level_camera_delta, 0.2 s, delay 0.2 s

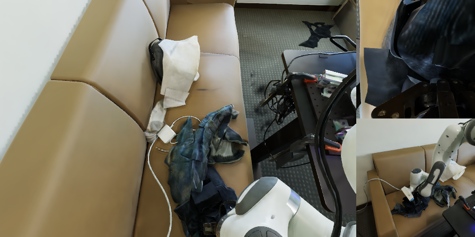R 135 649 -74, 1 100 -2, -100 1 -1, 0. Camera 789, -1 89 45, 100 1 0

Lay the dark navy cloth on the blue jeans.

R508513503503499500499
